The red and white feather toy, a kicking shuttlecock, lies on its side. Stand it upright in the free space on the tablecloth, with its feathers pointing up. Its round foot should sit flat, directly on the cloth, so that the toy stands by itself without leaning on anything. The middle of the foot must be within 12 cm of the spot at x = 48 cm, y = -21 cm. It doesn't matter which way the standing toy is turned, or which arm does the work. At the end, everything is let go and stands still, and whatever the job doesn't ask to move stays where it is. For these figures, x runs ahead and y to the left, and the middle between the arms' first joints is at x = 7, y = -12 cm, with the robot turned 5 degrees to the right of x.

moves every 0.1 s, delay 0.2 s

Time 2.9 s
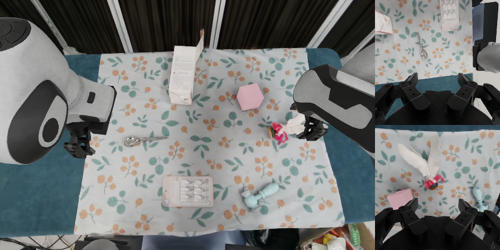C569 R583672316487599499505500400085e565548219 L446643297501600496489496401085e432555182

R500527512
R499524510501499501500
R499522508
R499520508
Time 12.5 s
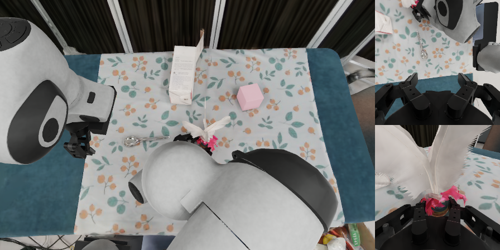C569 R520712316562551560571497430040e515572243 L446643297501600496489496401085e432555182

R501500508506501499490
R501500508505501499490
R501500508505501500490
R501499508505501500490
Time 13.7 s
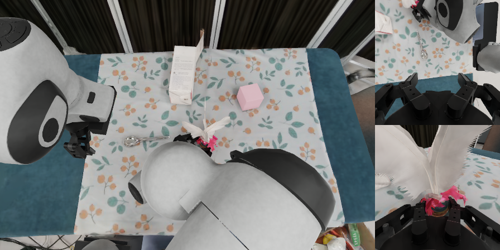C569 R520712316562550560571497430044e515572243 L446643297501600496489496401085e432555182

R499494501501501500527
R498491499501501500518
R490483492502501500509
R482475485
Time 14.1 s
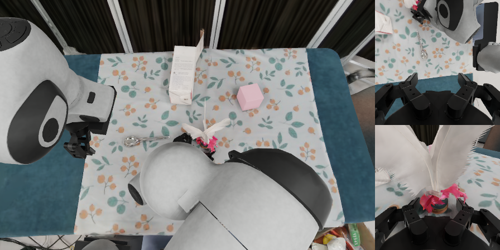C569 R519713314562551560571496430081e514572243 L446643297501600496489496401085e432555182

R472460476504501500500
R466446469505500500500
R468431469505500500500
R474422470505500500500
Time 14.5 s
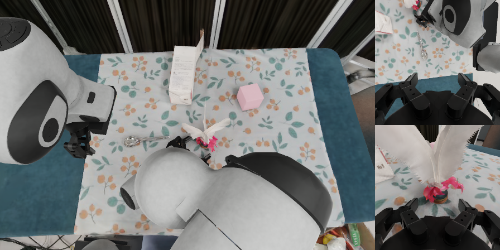C569 R513711309561553559571496429085e515571240 L446643297501600496489496401085e432555182

R489435480505501500500
R502453489504501499500
R511471496503501499500
R515483498503502498500
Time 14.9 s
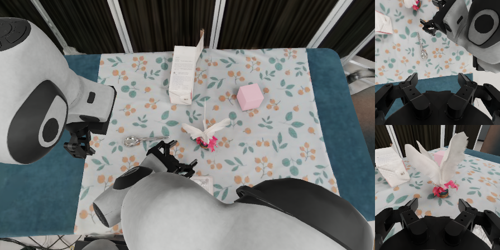C569 R501696302560552561572499430085e519563232 L446643297501600496489496401085e432555182

R514487499503502498500
R512487501503502498500
R509488501503502499500
R505489501
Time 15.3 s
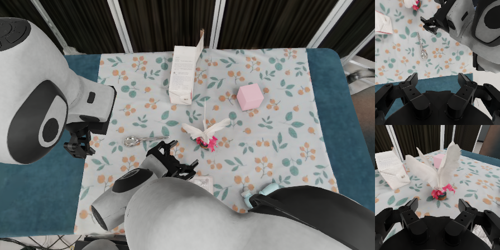C569 R503693301560551561572498430085e522561230 L446643297501600496489496401085e432555182

R502493500
R500496499
R499499498
R498501498
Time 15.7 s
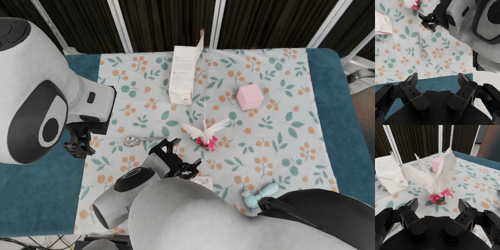C569 R505691301561550561571499429085e523560229 L446643297501600496489496401085e432555182

R499502499
R499502500
R500502501
R500502502
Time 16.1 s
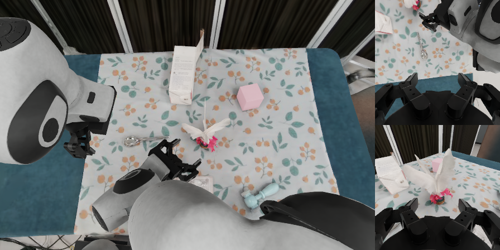C569 R505690301561550561571500429085e524559228 L446643297501600496489496401085e432555182

R500502501
R499502501
R499502501
R499502501
R499502501
R499502501
R498502501
R498501501
R498501502
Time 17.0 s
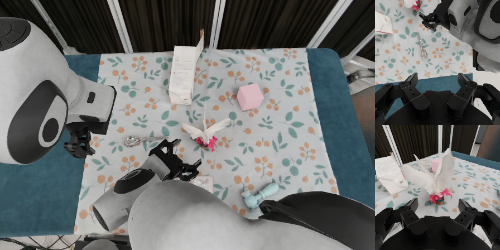C569 R505690301562550561571500429085e524559228 L446643297501600496489496401085e432555182

R498500501
R498500501
hold
hold
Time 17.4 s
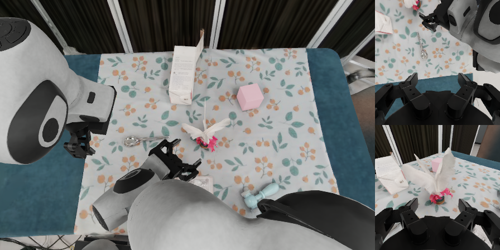C569 R505691301562550561571500429085e523560228 L446643297501600496489496401085e432555182

hold
hold
hold
hold
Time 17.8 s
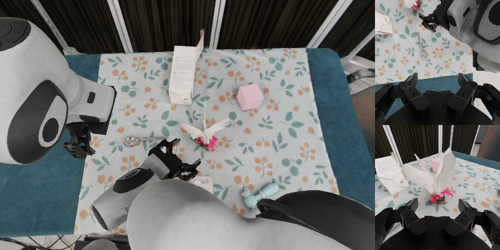C569 R505691301562550561571500429085e523560229 L446643297501600496489496401085e432555182

done
